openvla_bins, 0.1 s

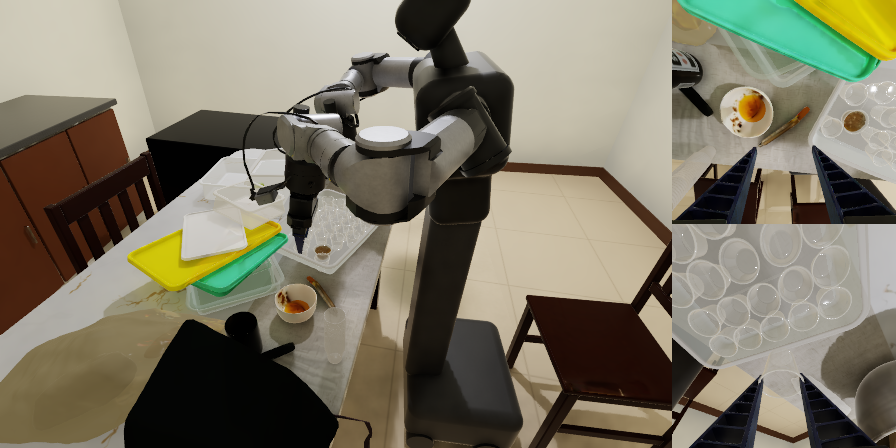R 55 -141 1247, 15 76 63, -60 -44 67, 40. L -82 43 896, -14 81 57, 12 -56 82, 63. Camera 707, 0 -83 -56

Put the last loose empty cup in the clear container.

125 140 112 129 154 144 94 125 132 121 129 133 134 156
